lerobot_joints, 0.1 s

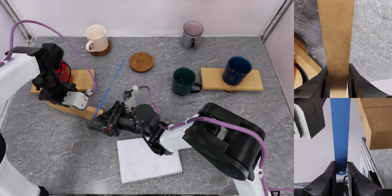R joints 53 123 54 65 -18 89, 248 174 120, 32 94 -7, -5 -6 -100, 12. L joints -3 105 79 -64 0 104, 348 320 85, 2 2 -100, -95 31 -1, 16. Camera 1 -5 718, 49 0 -87, 0 -100 -1
{"right_j1.pos": 53.0, "right_j2.pos": 123.5, "right_j3.pos": 54.1, "right_j4.pos": 65.2, "right_j5.pos": -17.9, "right_j6.pos": 89.4, "right_grip.pos": 14, "left_j1.pos": -3.1, "left_j2.pos": 104.9, "left_j3.pos": 79.1, "left_j4.pos": -64.4, "left_j5.pos": 0.0, "left_j6.pos": 104.1, "left_grip.pos": 19}

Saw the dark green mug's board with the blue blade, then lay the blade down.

{"right_j1.pos": 52.8, "right_j2.pos": 125.4, "right_j3.pos": 56.9, "right_j4.pos": 67.5, "right_j5.pos": -19.3, "right_j6.pos": 89.4, "right_grip.pos": 0, "left_j1.pos": -3.0, "left_j2.pos": 105.2, "left_j3.pos": 77.5, "left_j4.pos": -63.2, "left_j5.pos": -1.0, "left_j6.pos": 103.2, "left_grip.pos": 0}
